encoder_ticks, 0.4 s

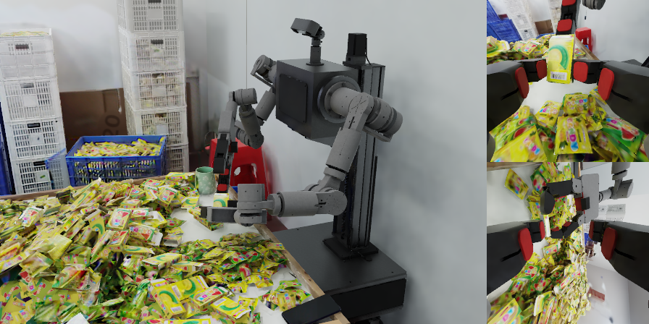R joints 124 -93 -114 -118 -138 -90 78, 411 91 203, 38 79 -48, 22 42 88, 106. L joints -119 -78 94 -69 -81 101 93, 406 128 97, -14 -91 -39, -97 21 -15, 27. Camera 903 1675 883, -32 -88 -34, -94 34 0
3458,989,749,706,480,1028,2938,106,694,1157,3121,1265,1130,3194,3110,27

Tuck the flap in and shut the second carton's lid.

3467,965,741,735,457,1026,2932,106,692,1158,3121,1264,1129,3195,3109,17
